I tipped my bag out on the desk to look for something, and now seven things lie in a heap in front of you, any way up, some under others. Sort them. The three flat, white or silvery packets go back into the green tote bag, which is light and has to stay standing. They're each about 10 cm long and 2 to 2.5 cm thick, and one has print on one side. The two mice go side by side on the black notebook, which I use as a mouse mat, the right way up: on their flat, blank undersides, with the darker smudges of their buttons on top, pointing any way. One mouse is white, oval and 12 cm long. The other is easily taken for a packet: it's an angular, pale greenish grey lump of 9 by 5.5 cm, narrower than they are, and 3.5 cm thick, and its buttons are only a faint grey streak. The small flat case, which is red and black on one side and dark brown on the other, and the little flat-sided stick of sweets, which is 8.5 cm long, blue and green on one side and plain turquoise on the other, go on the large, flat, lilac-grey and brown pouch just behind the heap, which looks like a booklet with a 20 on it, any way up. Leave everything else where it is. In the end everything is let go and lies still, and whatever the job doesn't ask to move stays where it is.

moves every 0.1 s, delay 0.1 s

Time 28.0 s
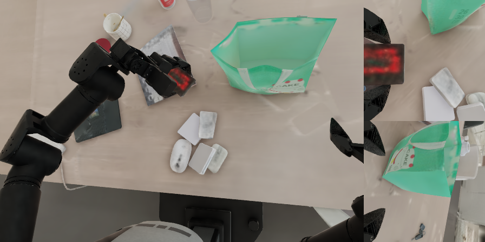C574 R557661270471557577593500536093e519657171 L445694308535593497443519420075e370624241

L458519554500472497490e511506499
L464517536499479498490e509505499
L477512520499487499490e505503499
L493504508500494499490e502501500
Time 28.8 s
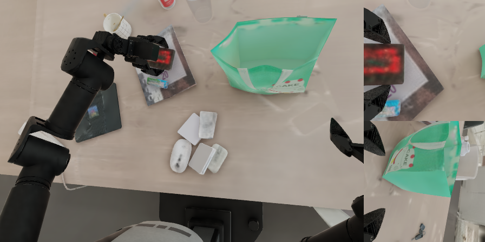C574 R557661270471557577593500536093e519657171 L431700325537593509471520406075e374626241

L500506499
L500512499500500499490
L501516498499501498490
L502515498
L501508499499500500517
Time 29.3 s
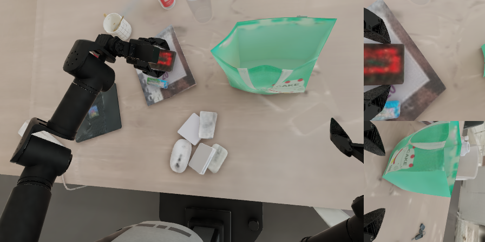C574 R557661270471557577593500536093e519657171 L430706325539592508471521407075e375626240

L501502500500500500517
L501501499500500500515
L501501499500500500508
hold
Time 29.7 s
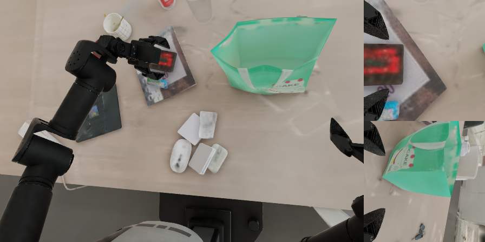C574 R557661270471557577593500536093e519657171 L431706325539592508471521406090e375626241

hold
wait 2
L500482500
L500465500
L501459503
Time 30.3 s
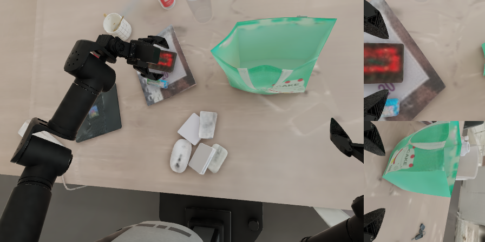C574 R557661270471557577593500536093e519657171 L431703324538592507471519406091e374626240

L501463503
L501466502
L501466502
L501478502
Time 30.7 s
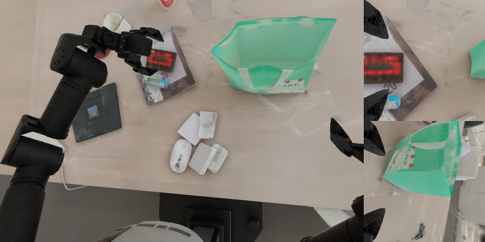C574 R557661270471557577593500536093e519657171 L431687324538592508471520406091e369624241

L501491502
hold
hold
L503498498501502501500e499499500
L510495494503507503500e498498501
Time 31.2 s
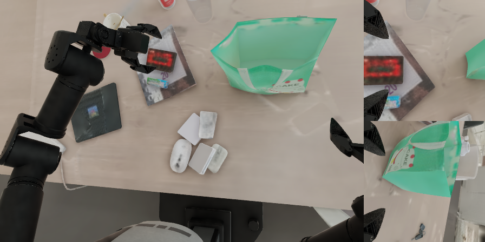C574 R557661270471557577593500536093e519657171 L431685325538592508470521407091e368622241

L520493487506515506500e497496502
L528492477509522509500e495494502
L533495464510528512500e493492502
L535500450510533513500e492491502
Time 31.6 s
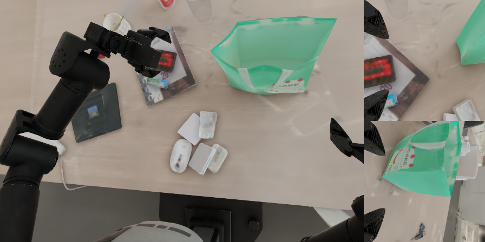C574 R557661270471557577593500536093e519657171 L439682318532594509448525418091e367621242

L533507437509537514500e490490502
L525515425508539515500e489489501
L516521414506540515500e488489501
L504525407503539514500e487489500
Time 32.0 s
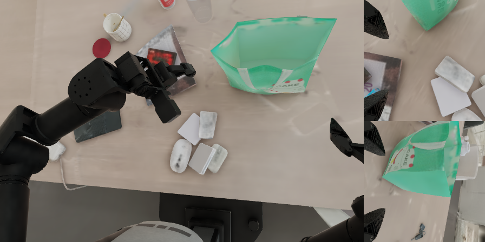C574 R557661270471557577593500536093e519657171 L451687287516598509408518465091e363616243

L493526405500536512500e487490499
L484523408498533511500e487490499
L478519416497529509500e489491499
L477513430497524507500e490492498
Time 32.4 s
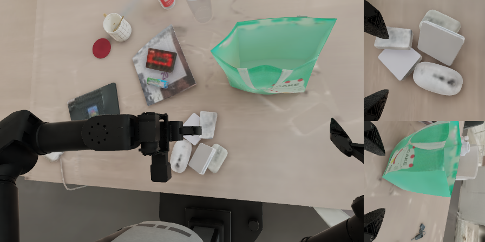C574 R557661270471557577593500536093e519657171 L447695255506600504400505506091e359613242

L480509447497518505500e492494498
L487504468498511503500e496496499
L494502487499504501500e498498500
L498500498
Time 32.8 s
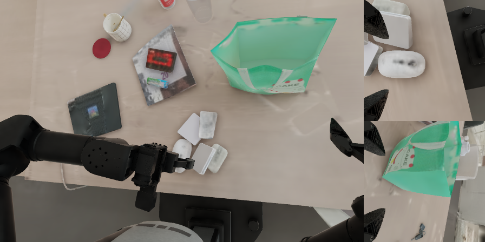C574 R557661270471557577593500536093e519657171 L439698236500600499404500527091e356611242

hold
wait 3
L500505501
L500511502
L499515501
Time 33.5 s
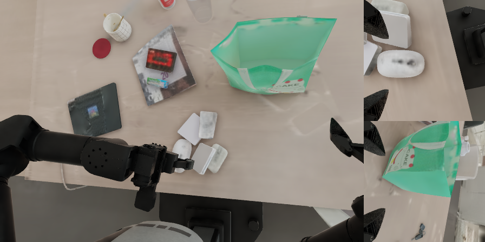C574 R557661270471557577593500536093e519657171 L439700237500600500404500527091e356612242

L500516499
L500516499
L500516499
L500516499
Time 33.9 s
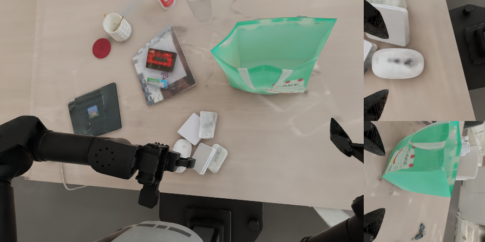C574 R557661270471557577593500536093e519657171 L439706237500600500404500527091e357614242

L500516499
L500513499
L500507499500500500460
L501502499500500500460
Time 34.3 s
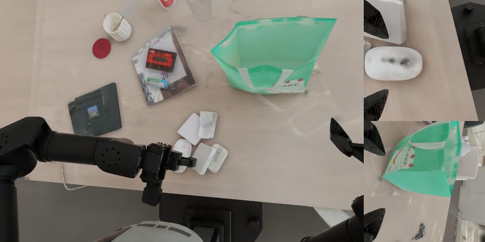C574 R557661270471557577593500536093e519657171 L439710237500600500404500527089e358615241

L501500500500500500460
L500500500500500500460
L500500500500500500460
L500500500500500500460
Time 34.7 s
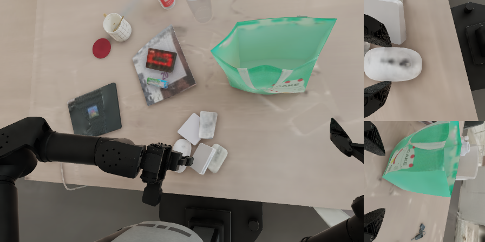C574 R557661270471557577593500536093e519657171 L439710237500600500404500527063e358616241

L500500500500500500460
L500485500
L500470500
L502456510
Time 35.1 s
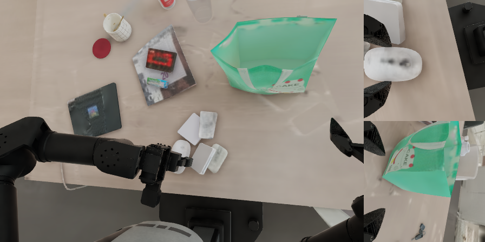C574 R557661270471557577593500536093e519657171 L439707236499600499404500527063e358614241

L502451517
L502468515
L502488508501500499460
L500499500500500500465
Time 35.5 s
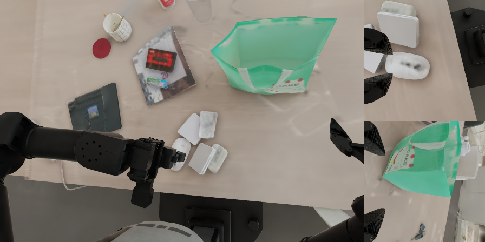C574 R557661270471557577593500536093e519657171 L440693240500600500404500527030e356608243

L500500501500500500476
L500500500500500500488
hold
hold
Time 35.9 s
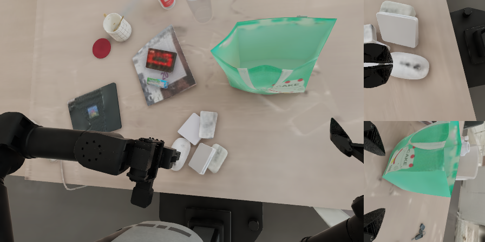C574 R557661270471557577593500536093e519657171 L439693240500600499404500527000e356608243

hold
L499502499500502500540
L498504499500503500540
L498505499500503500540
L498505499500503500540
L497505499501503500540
